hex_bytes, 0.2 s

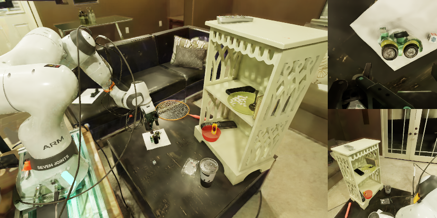R -86 790 867, 25 96 -14, 35 4 93, 84. Camera 895, -2 58 81, 100 4 0

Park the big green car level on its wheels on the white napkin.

8007FA7F780780C807007
